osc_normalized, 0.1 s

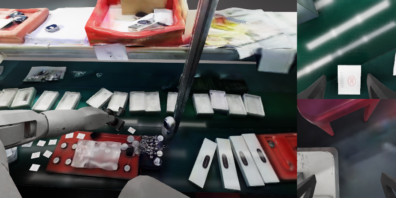R 207 -328 -149, 29 1 -96, -1 -100 -1, 89. L 463 477 19, 26 -2 -97, -8 -100 0, 57. Base. Head 26 52. Camera 126 78 912, 55 28 -78, 44 -90 -1

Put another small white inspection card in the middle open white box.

[0.000, 0.000, 0.000, 0.000, 0.000, 0.000, -0.98, 0.000, -0.005, -0.009, 0.000, 0.000, 0.000, -0.27, 0.000, 0.000, 0.000, 0.000, 0.000]
